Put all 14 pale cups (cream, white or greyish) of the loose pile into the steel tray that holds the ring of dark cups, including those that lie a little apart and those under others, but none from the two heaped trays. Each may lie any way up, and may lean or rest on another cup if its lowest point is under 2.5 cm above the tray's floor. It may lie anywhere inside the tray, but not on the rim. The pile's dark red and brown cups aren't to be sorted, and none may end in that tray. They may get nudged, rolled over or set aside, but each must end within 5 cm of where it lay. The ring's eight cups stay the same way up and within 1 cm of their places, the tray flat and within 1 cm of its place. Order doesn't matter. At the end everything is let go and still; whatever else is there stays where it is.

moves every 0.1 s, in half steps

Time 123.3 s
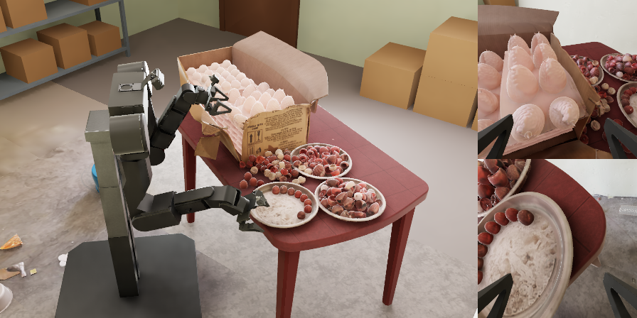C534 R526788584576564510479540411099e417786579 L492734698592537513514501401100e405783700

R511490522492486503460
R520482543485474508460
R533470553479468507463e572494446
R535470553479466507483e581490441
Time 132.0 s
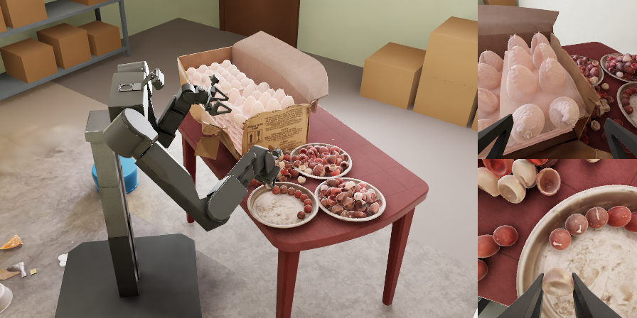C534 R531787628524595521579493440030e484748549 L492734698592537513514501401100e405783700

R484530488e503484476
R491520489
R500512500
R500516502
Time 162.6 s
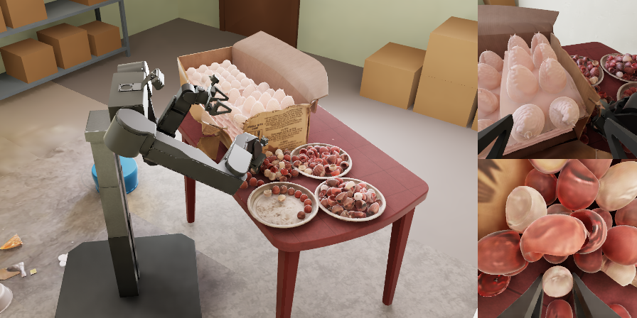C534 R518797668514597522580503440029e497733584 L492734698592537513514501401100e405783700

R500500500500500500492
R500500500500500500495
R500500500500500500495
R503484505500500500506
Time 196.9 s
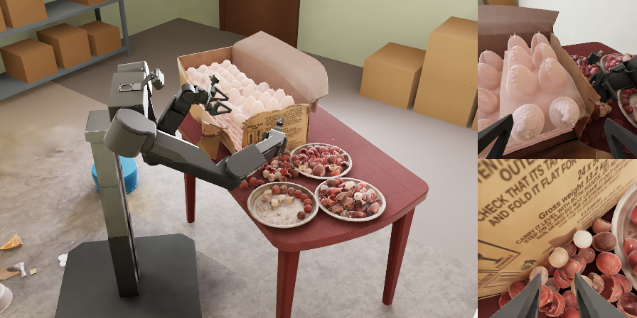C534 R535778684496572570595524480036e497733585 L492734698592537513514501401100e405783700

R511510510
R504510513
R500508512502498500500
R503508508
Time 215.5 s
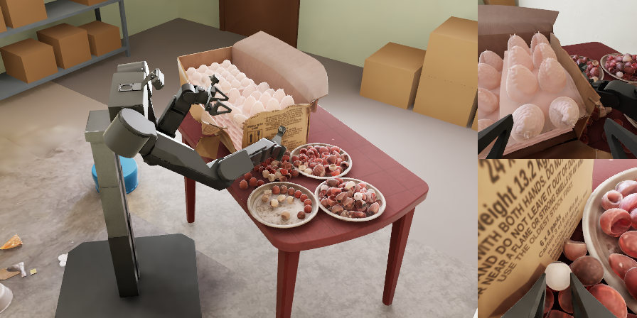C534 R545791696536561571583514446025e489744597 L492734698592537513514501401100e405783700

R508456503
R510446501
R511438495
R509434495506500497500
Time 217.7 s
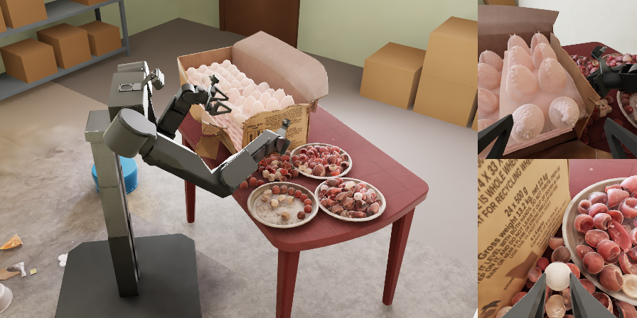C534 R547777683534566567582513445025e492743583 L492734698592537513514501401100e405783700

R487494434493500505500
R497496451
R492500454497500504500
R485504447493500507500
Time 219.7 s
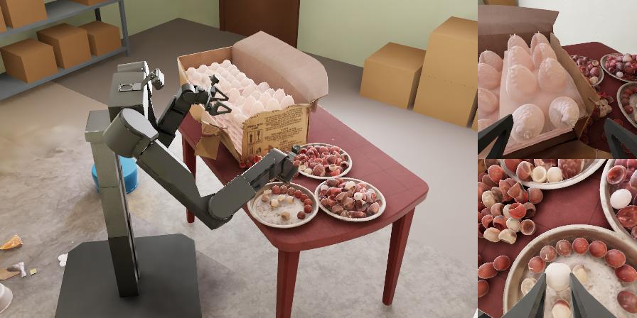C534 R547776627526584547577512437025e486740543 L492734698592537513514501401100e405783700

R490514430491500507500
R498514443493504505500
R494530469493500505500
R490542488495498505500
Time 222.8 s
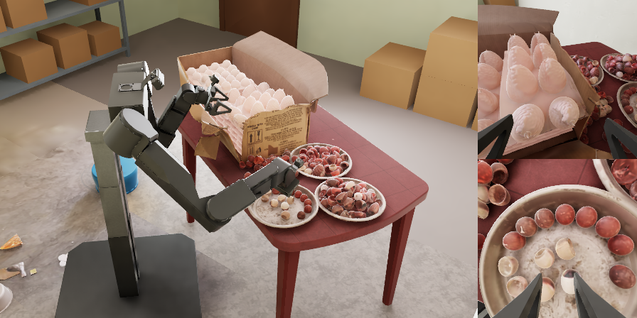C534 R545784617516592537573514433034e485739541 L492734698592537513514501401100e405783700

R484466583510506516500
R483476576510508516500
R486482571508510517500e524492548
R489486567507510519500e528484548
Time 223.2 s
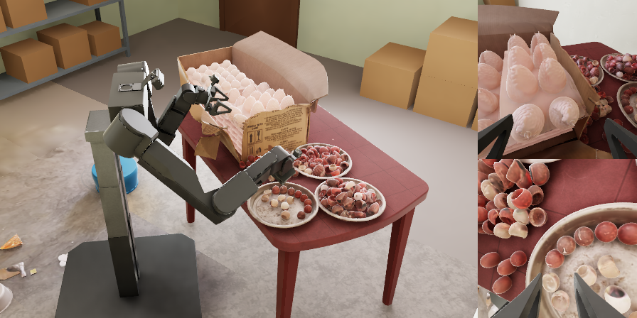C534 R541780632506591541566527430034e489741551 L492734698592537513514501401100e405783700

R491490563502506514500
R485502567504506517500
R483508560503506519500
R491508549502506514500e516486541
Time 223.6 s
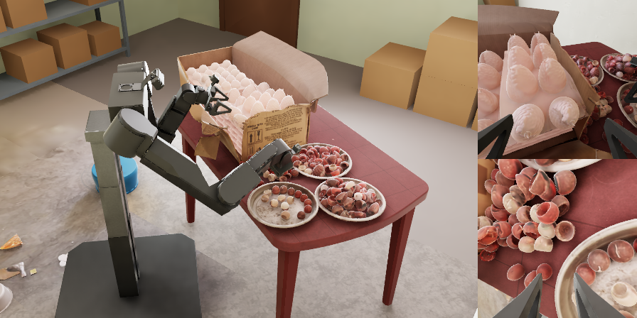C534 R538781645497590543559536428034e492740561 L492734698592537513514501401100e405783700

R497504538503506510500e518478529
R504500517499504506500
R500504512
R498512512
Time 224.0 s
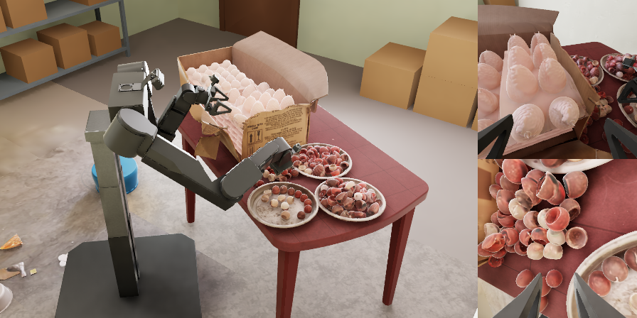C534 R538782649495590543556538426034e494738564 L492734698592537513514501401100e405783700

R496514514e507490507
R496514512e509486507
R499512506
R505504505
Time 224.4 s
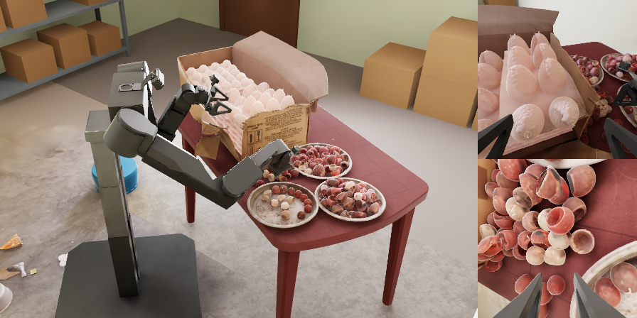C534 R537786650494590543555539426034e495737566 L492734698592537513514501401100e405783700

R501506510500502502500
R499504510
R499502506
Re505490497
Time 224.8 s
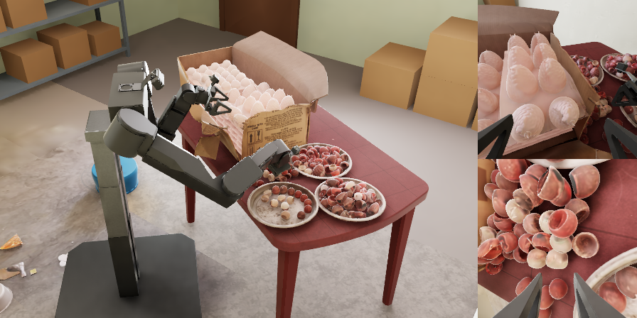C534 R536787652493590543555539426034e495737567 L492734698592537513514501401100e405783700

Re505490497
R505496495
R507494495
R505496497
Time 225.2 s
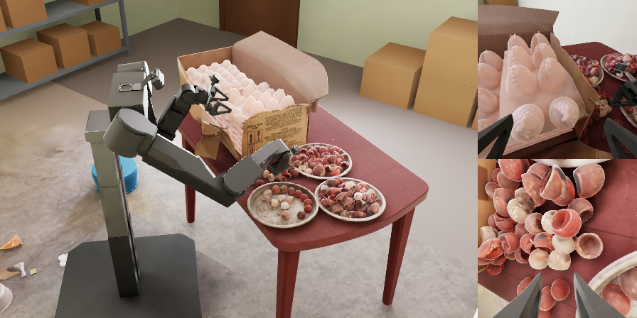C534 R536787653493590543555540426034e496736568 L492734698592537513514501401100e405783700

R502496498
R502496500
hold
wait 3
R495514503498500498500
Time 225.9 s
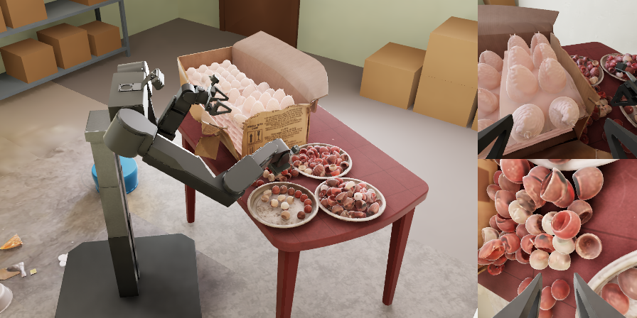C534 R536786653493590543555539426034e496736568 L492734698592537513514501401100e405783700

R495526505494500497500
R489532507492500497500
R491532505494502499500
R484528512496498499500
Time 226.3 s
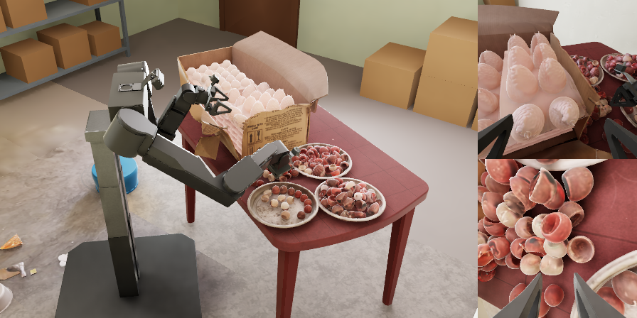C534 R537789652498591541555535424034e496736568 L492734698592537513514501401100e405783700

R484528516
R486526514
R486526514
R486526512
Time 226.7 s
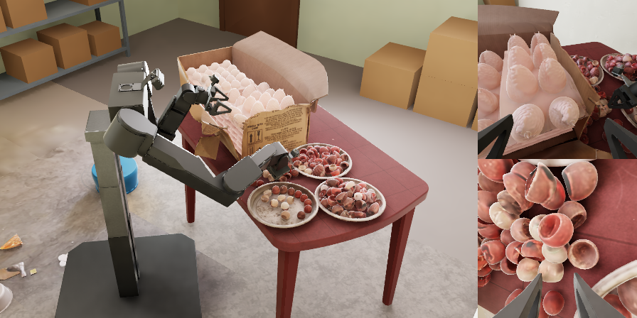C534 R537792653498592540555535424034e495737569 L492734698592537513514501401100e405783700

R486522512
R486516510
R489514509
R489514507
R489514507
R489512507
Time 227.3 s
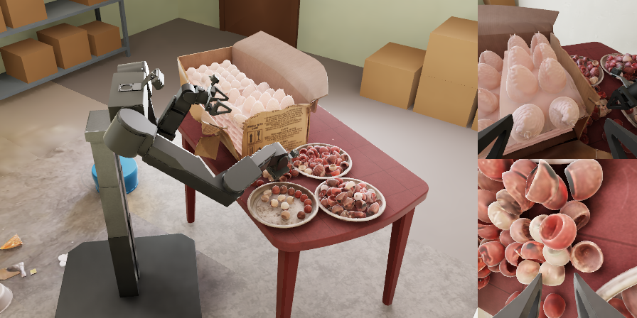C534 R537793654498592540555535424034e495737570 L492734698592537513514501401100e405783700

R489514505
R492512501
R496508497
R501506496
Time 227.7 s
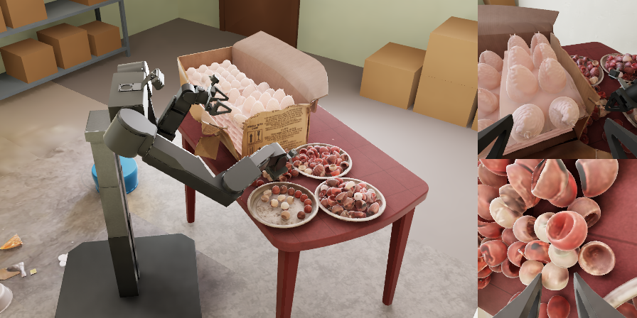C534 R535794655497592540556535425034e495738571 L492734698592537513514501401100e405783700

R501504496
R501504496
R501504496500502502495
R501504496500502502495
R501504496500502502492
R503504494500502502492
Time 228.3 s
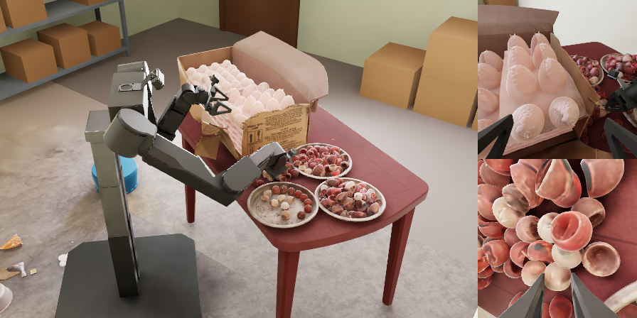C534 R535794656496591540556535425028e495738571 L492734698592537513514501401100e405783700

R503504492498502500492
R503504492498502500492
R503504492500502502495
R503504494500502500495
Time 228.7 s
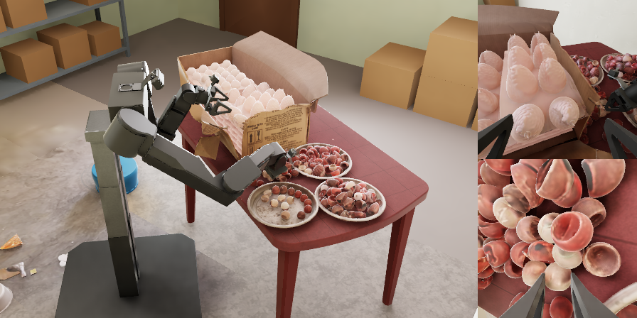C534 R535794656496591540556535425027e495738572 L492734698592537513514501401100e405783700

R506488497500502500506
R512472502
R512456502
R512446502
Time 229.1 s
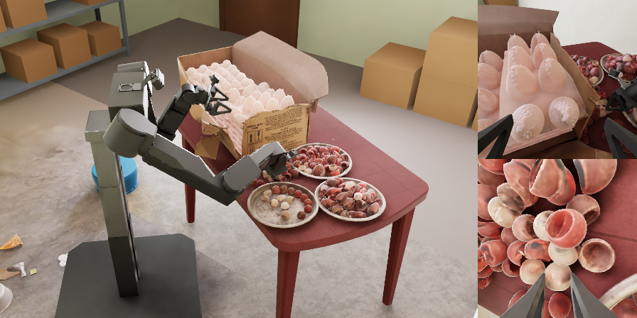C534 R535793655495592538554535423027e495738572 L492734698592537513514501401100e405783700

R513430508
R511422510505498495500
R511440506505498497500
R510458501506498497500
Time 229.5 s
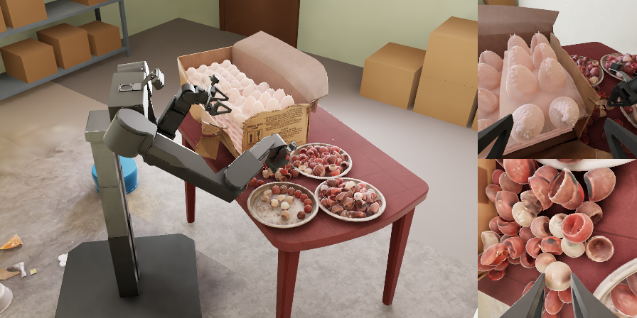C534 R535786656496593537555534423027e497734572 L492734698592537513514501401100e405783700

R510472497505500497500
R510474497
R510474499505500497500
R510474499505500497500
R510476499
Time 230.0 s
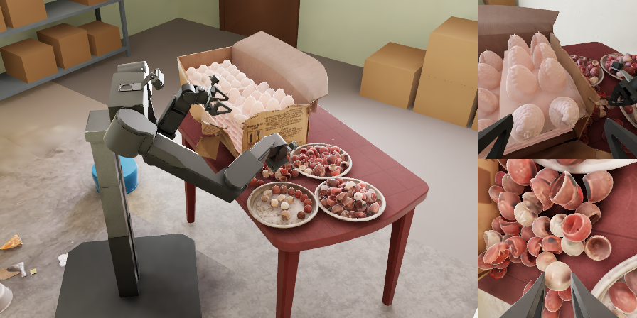C534 R535785656496592538555534424027e497734571 L492734698592537513514501401100e405783700

R508482501
R502492500
hold
hold
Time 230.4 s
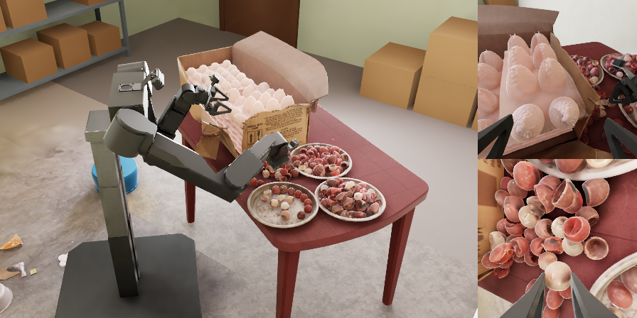C534 R536783656497592539555534424027e497733570 L492734698592537513514501401100e405783700

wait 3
R490496472500496498500
R481490445499494494500
R483494447497496494500
R475500450497494495500
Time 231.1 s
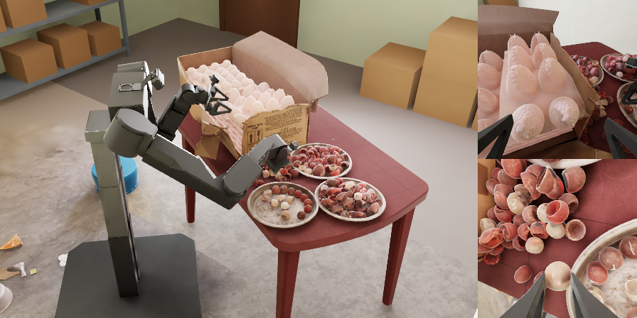C534 R535780646500592538558532425027e496732560 L492734698592537513514501401100e405783700

R467498449497490494500e490490440
R464496438497490492500e488484428
R469504421493492491500
R467500431493490489500
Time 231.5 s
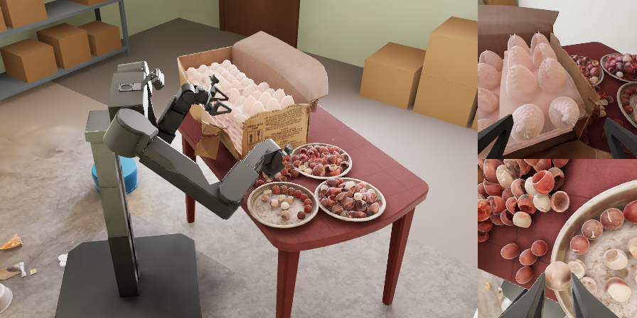C534 R531778633503593537562527427027e493730547 L492734698592537513514501401100e405783700

R462500438495488491500
R459512436495488493500
R461518430495490493500
R463518432493490493500
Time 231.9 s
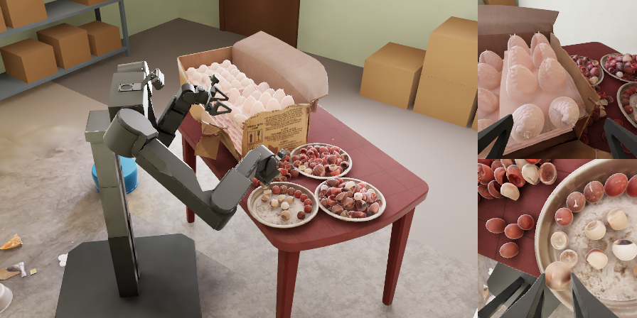C534 R526777620507593535568521430027e488728534 L492734698592537513514501401100e405783700

R473516460494494497500e485484464
R478532481496494497500e492494483
R481544489496492497500
R486546482494494497500
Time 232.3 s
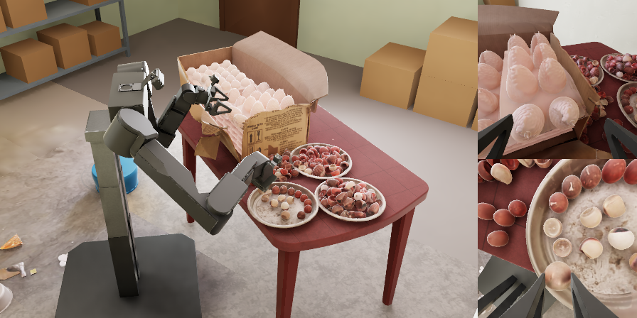C534 R523780616510593535571518432027e486727529 L492734698592537513514501401100e405783700

R485550478494496499500
R486542486494496499500
R491536489
R495532493
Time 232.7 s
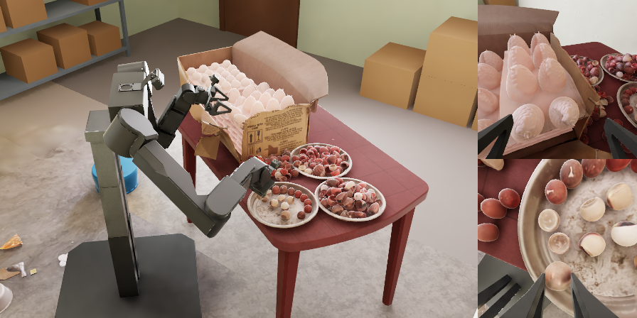C534 R522785614511593534573516434027e484728528 L492734698592537513514501401100e405783700

R495536493
R493536495
R492536497
R492534499
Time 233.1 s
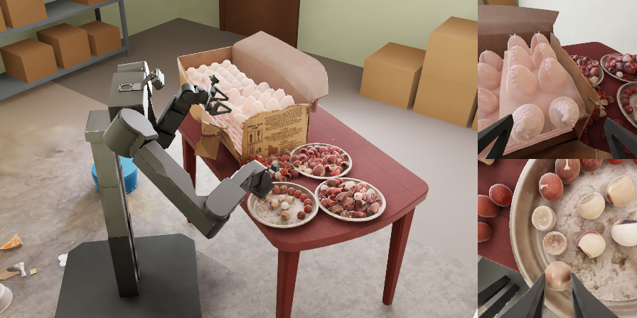C534 R523788613511593534573516433027e484729528 L492734698592537513514501401100e405783700

R492528501
R492522501
R492518503497498504514
R492518503497500504508
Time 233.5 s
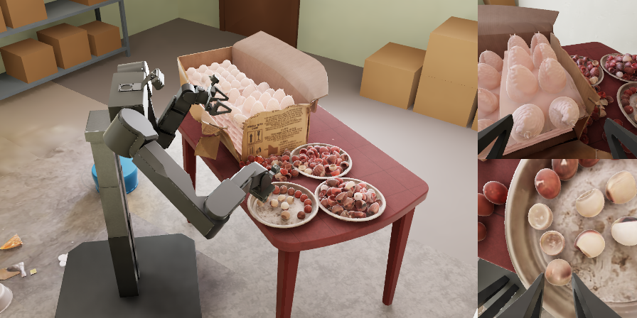C534 R523789613511594534573516433033e483729528 L492734698592537513514501401100e405783700

R492516503498500502505
R492516503
R494514501
R497508504
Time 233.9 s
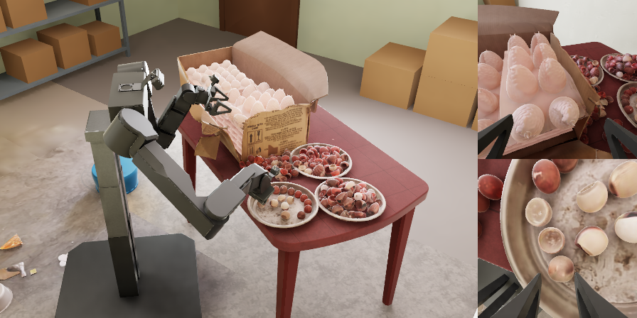C534 R522791612510594532572515433036e483730528 L492734698592537513514501401100e405783700

R497502504
R497500506
R497500506
R497500506
hold
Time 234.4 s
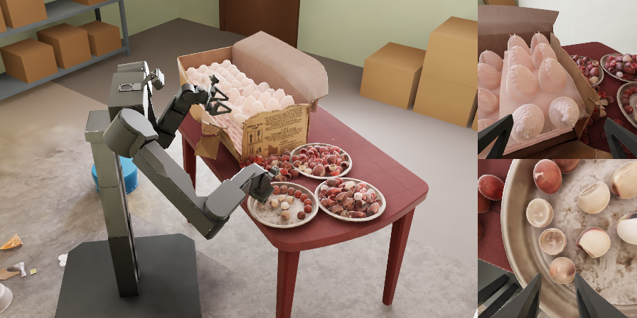C534 R522791613510594532572515433036e483730529 L492734698592537513514501401100e405783700

hold
hold
R507476505
R514452512
R523434540506498501500
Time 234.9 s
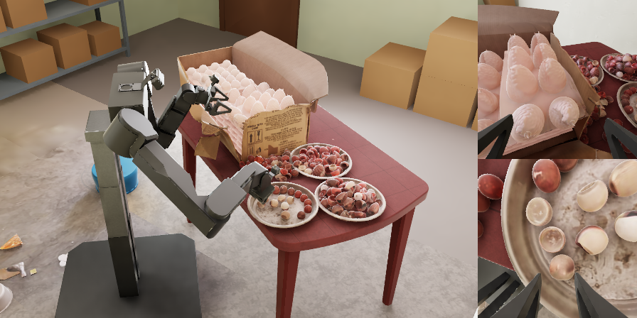C534 R522790612509595530572515432036e484729529 L492734698592537513514501401100e405783700

R527428564512498500500
R527448579516500502500
R528472577516502504500
R531484569513502506500
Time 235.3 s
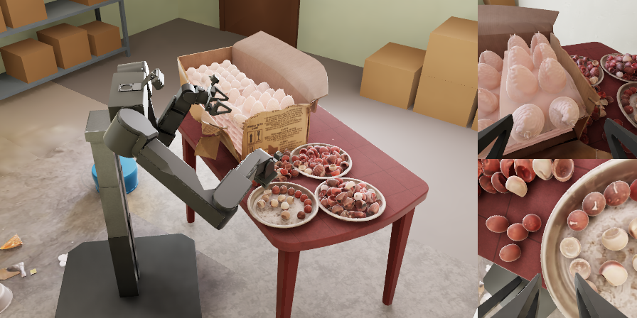C534 R524782626505592538573523435036e489729537 L492734698592537513514501401100e405783700

R531484569513502506500
R535482570516504504500
R533482569515504506500
R531488567513504506500
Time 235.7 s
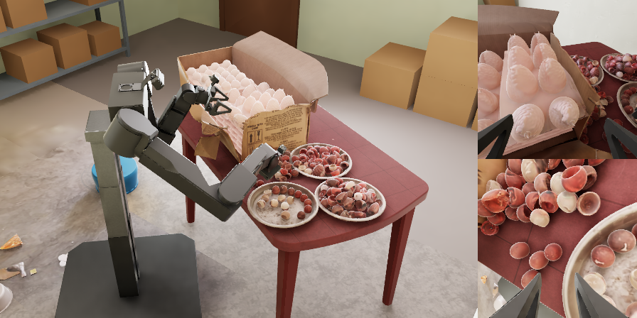C534 R527782640500589546571532438036e493732548 L492734698592537513514501401100e405783700

R532492561514504504500e509518554
R529492553511504506500e505518547
R525496540509504505500
R515502522506504503500
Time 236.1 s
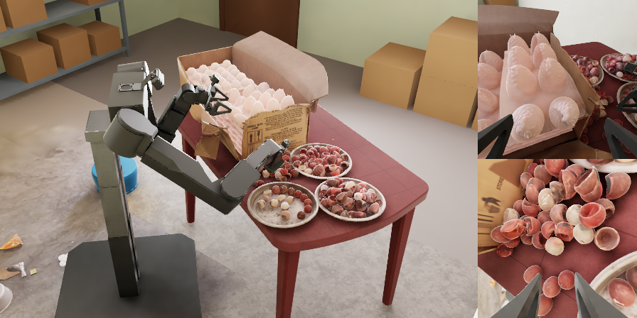C534 R530782652497585552570538440036e495735558 L492734698592537513514501401100e405783700

R510508512
R509508511
R506512513
R505508511502502502500
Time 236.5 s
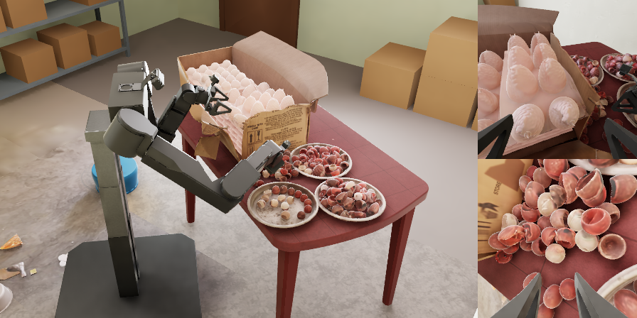C534 R531784655498585553569540440036e495736561 L492734698592537513514501401100e405783700

R503510508
R503510506
R503510508504500501500
R505506509
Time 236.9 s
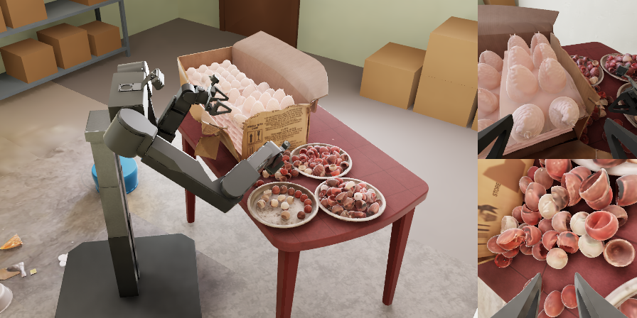C534 R531786657497584554569541440036e494737563 L492734698592537513514501401100e405783700

R506504503
R506500501
R504498501
R504498499
R504496499
R504496501
hold
R499512506
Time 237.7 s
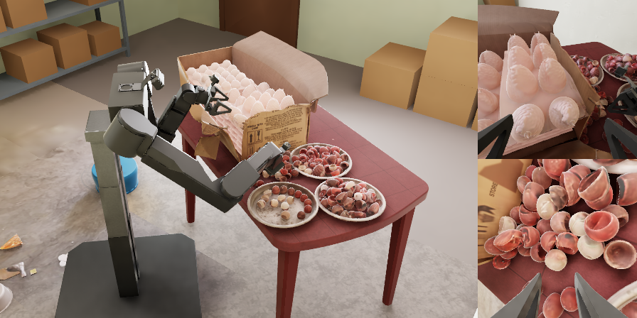C534 R531787657497584554569541440036e494738563 L492734698592537513514501401100e405783700

R494522513
R490528515
R493516509
R497514504
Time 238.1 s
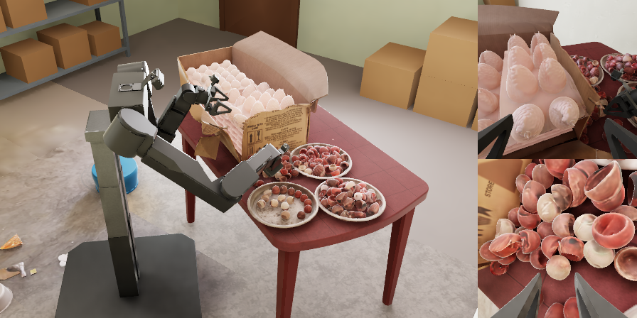C534 R530790660497583555569542440036e493740565 L492734698592537513514501401100e405783700

R497516504
R495520505
R493520507
R493518505
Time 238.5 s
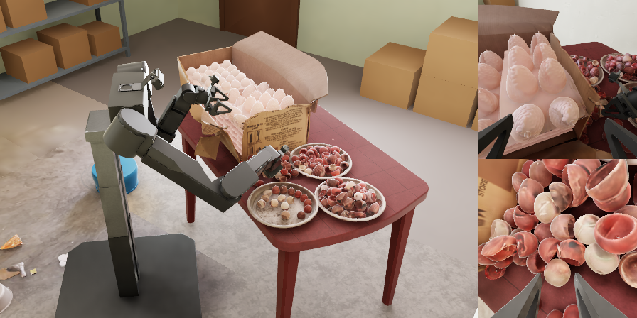C534 R530792661497583555569542440036e493740567 L492734698592537513514501401100e405783700

R495516505
R495516503
R496512501
R496506499
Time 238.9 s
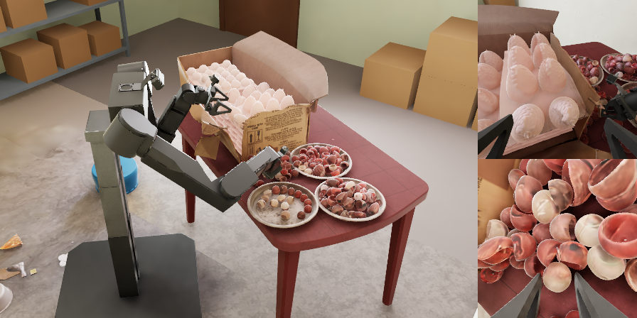C534 R530794661497583555568542440036e493741568 L492734698592537513514501401100e405783700

R498504500
R498504500
R498504500
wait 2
R500500500498500500495
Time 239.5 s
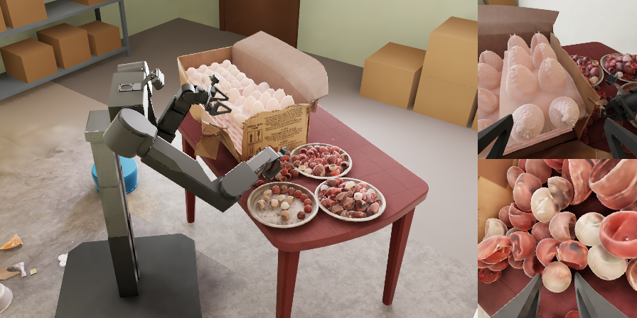C534 R529795661497584555569541440036e493741568 L492734698592537513514501401100e405783700

R500500500498500500495
R500498500500500500492
R500498500500500500492
R500498500500500500492
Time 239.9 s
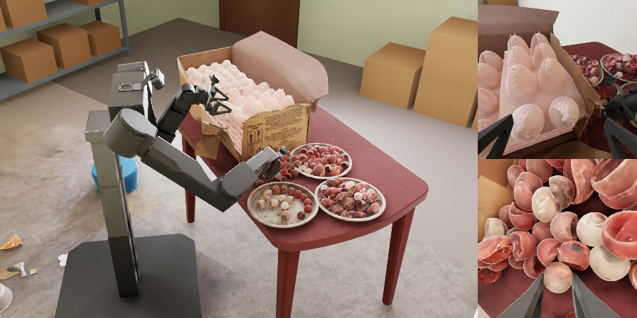C534 R529795662497584555569541440029e493741568 L492734698592537513514501401100e405783700

R502498500500500500495
R502498500500500500495
R506482503500500500506
R509468505
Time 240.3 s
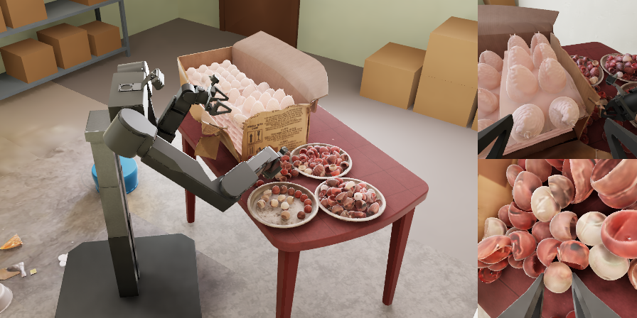C534 R529795661497584554569541440029e493741568 L492734698592537513514501401100e405783700

R511454508
R507446509
R501444510
R503442505
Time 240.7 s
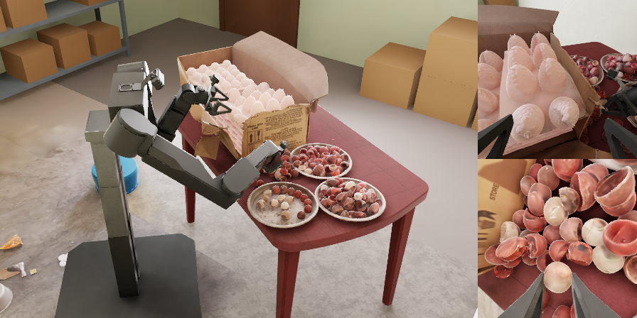C534 R529788662496585553569540440029e495738568 L492734698592537513514501401100e405783700

R508456501
R508472499
R506486497
R505490497
